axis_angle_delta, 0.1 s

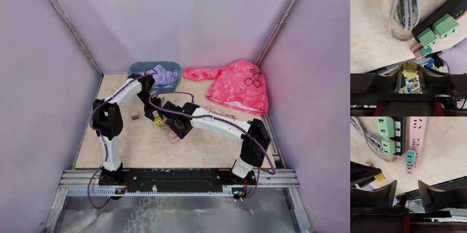R 218 6 133, 34 7 -94, -64 -71 -29, 66. L 299 99 115, -25 -39 -89, 19 -92 35, 42. Camera -107 -21 856, 49 3 -87, 0 -100 -3

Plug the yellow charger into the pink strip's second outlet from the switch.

right position: 0.3 2.4 2.8; rotation: 0.41 -0.88 -0.25 17.9
left position: -2.2 -2.0 0.9; rotation: -0.22 0.61 0.76 13.1; gripper: 2.6
